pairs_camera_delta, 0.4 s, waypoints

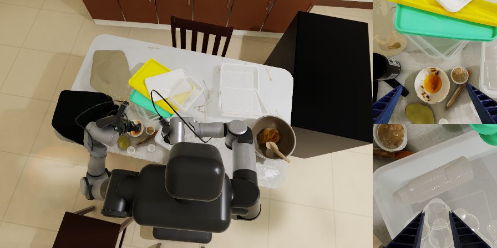R -77 70 1172, -18 10 98, 74 -64 21, 40. L -301 -16 1080, 19 -24 95, 94 34 -10, 103. Camera 1201, 1 -30 -95

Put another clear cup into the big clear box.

R: position x=+1 y=+5 z=+15 rotation rx=-0.1 ry=+0.2 rz=+0.4 grip=+15
